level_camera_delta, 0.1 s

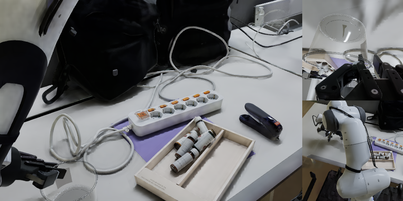R -211 481 455, 49 68 55, -78 6 63, 26. Camera 544, 0 55 84, 100 0 0

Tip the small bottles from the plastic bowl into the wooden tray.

R496449492500499499504
